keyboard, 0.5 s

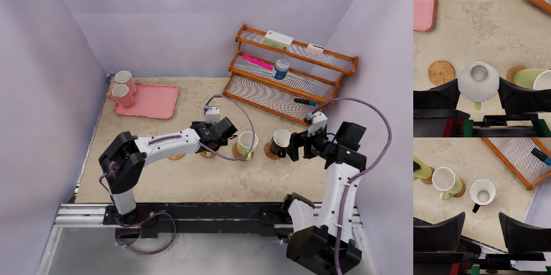R 346 675 336, -27 66 71, 94 1 34, 85. L 14 748 409, -3 70 71, 100 1 3, 81. Camera 851, 0 88 48, 100 0 0

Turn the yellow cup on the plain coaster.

L> r18 s9 i1 l1 z5
